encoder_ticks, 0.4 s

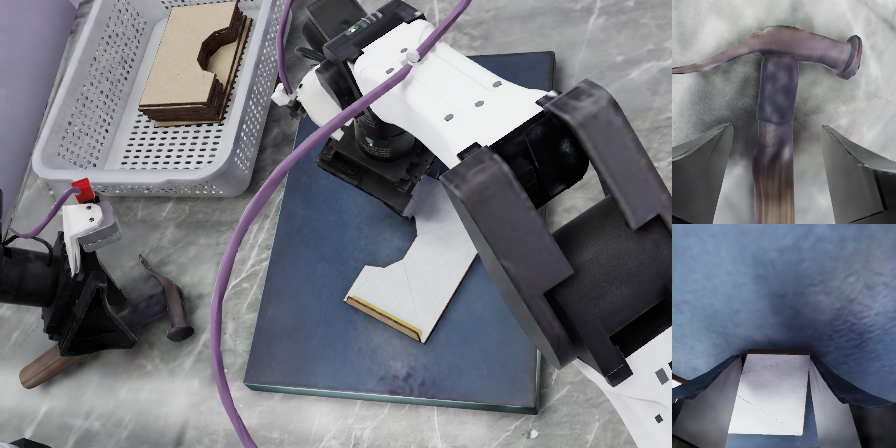R joints 38 130 108 -53 -8 -26, 367 -7 41, 12 27 -96, 91 -42 -1, 50. L joints 23 88 45 -50 36 73, 221 321 27, 19 -56 -80, -78 -58 22, 65. Camera -19 -189 717, 43 33 -84, 13 -95 -30
2475,3527,3275,1445,1957,1754,50,2306,3053,2556,1482,2459,2878,65

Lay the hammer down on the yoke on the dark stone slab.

2474,3526,3299,1413,1960,1752,72,2303,3061,2540,1505,2455,2883,0
